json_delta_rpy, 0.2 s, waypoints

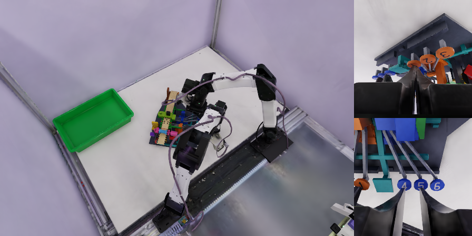R 302 -85 81, 13 12 -98, 68 -73 0, 24. L 230 -23 79, 20 2 -98, -4 100 1, 0. Camera -167 411 1055, 45 -33 -83, -60 -80 0

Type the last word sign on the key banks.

{"right": {"position": {"x": 3.3, "y": -0.6, "z": -12.1}, "rotation": {"roll": -0.2, "pitch": -0.1, "yaw": 0.0}, "grip": 0.27}, "left": {"position": {"x": 0.9, "y": -2.6, "z": -12.4}, "rotation": {"roll": -0.4, "pitch": 0.0, "yaw": 0.2}}}
